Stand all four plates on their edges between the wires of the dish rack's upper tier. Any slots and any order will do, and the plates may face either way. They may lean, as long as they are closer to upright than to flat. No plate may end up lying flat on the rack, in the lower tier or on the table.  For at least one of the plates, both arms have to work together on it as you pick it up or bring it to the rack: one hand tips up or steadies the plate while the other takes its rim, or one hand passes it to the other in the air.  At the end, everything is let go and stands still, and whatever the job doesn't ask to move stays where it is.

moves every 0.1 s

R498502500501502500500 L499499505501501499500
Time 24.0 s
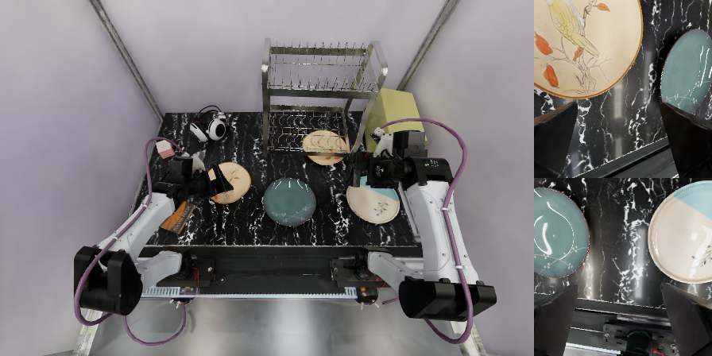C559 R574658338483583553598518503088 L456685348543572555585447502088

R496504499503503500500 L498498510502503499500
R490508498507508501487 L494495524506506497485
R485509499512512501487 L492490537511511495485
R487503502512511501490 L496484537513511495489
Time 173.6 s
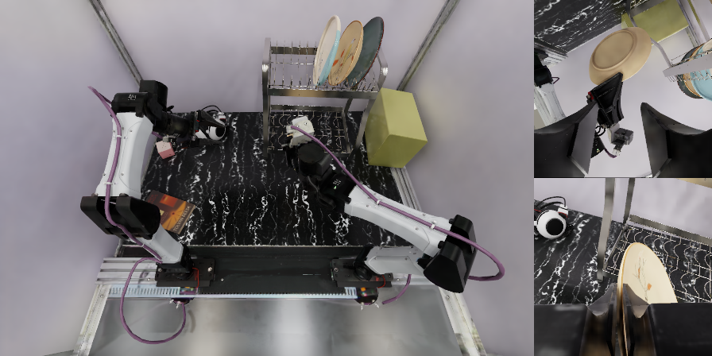C559 R516635364475513596596490526007 L464629364569568525510457590047

R511409490508501516494
R512423490507501514494
R514425489507501513494
R515432490505502511494
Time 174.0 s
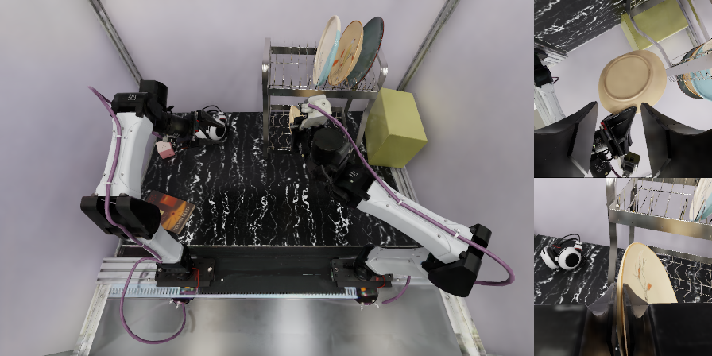C559 R518613363474502597597502526007 L464629364569568525510457590047

R514427493504502511494
R515418495506502514494
R514417500506502515494
R514425506505502514494
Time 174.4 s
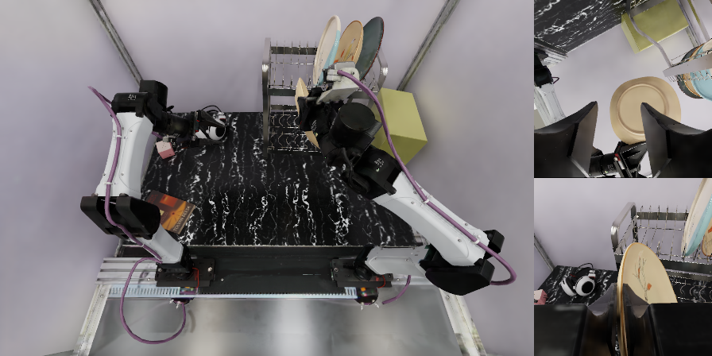C559 R521591361475491597596513525007 L464629364569568525510457590047

R511433513505501512494
R509438517505500511494
R505444522506499511494
R503447525507497511494
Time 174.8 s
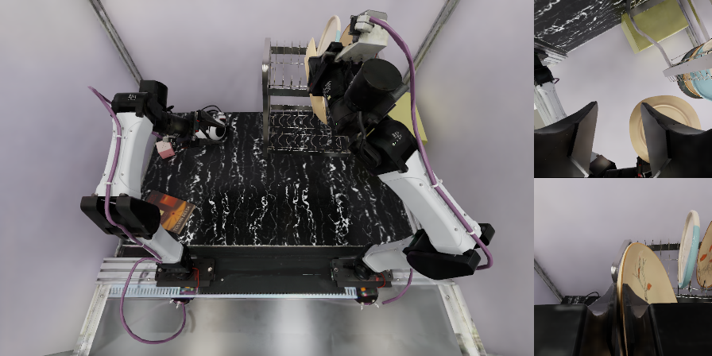C559 R526569369483481597595524521007 L464629364569568525510457590047

R501454529508496510494
R501460532509495510494
R500467535510495509494
R499472537511494509494
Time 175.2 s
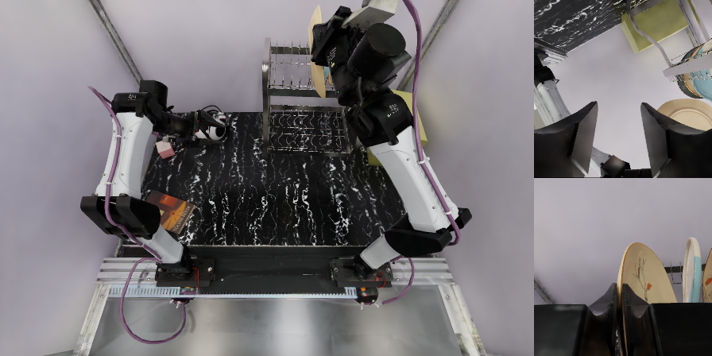C559 R528561382487475596593530521007 L464629364569568525510457590047

R497474527510494508494
R497473526513494509494
R499470524515494510494
R502466521516495510494
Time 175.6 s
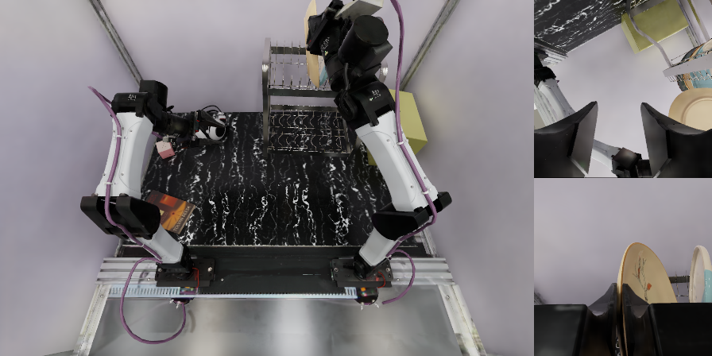C559 R527563395486471595592532523007 L464629364569568525510457590047

R504469525517496510494
R504473526517496510494
R502475523517496509494
R501480524516496509494
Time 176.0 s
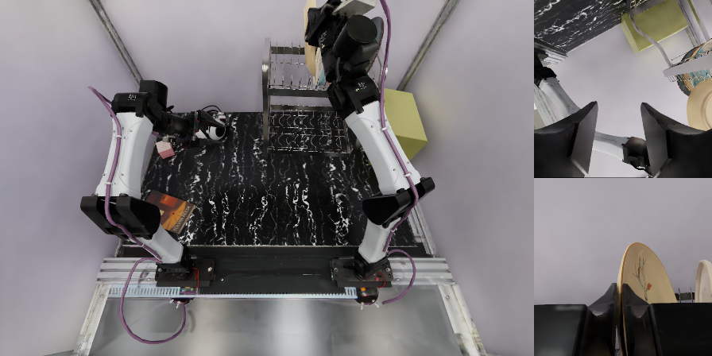C559 R528565408489465593591534524007 L464629364569568525510457590047

R500483523516496509494
R500482519516496508494
R501482513516497508494
R501480507515497508494
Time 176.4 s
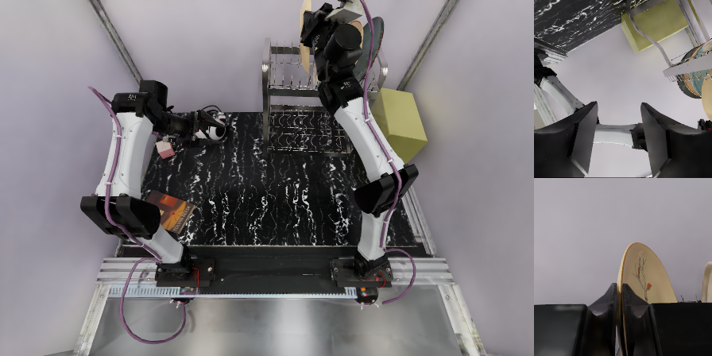C559 R528572419490461591590536525007 L464629364569568525510457590047

R501478501514497508494
R501478499513497507494
R501482499511497506494
R501485498509497504494
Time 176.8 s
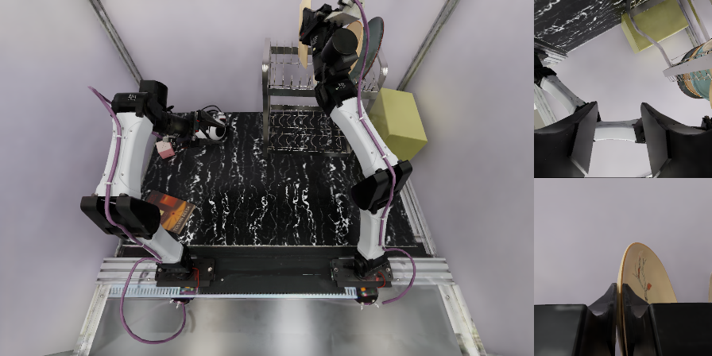C559 R528571422492455589589537527007 L464629364569568525510457590047

R500488498507497504494
R499490498506497503494
R498492499506497504494
R497495500506497503494
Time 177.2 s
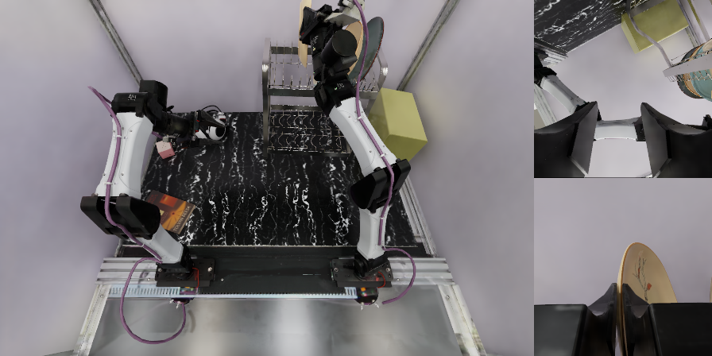C559 R528571422493453588588538528007 L464629364569568525510457590047

R497498502505497503494
R498497501504497503494
R499494499504497503494
R500490496505497503494
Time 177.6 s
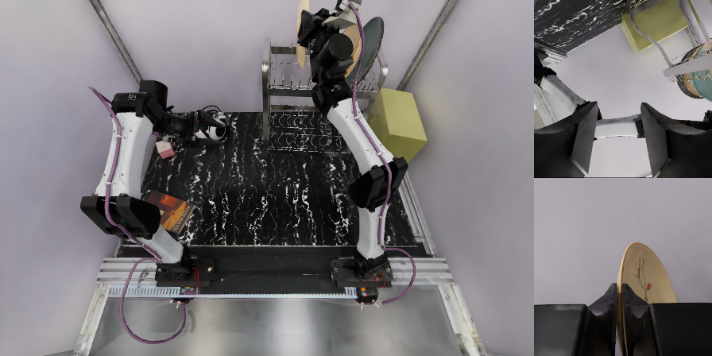C559 R527573424493453588588538528007 L464629364569568525510457590047

R500488494505498503494
R500487494505498503494
R501487494505498503494
R501488494505498502494
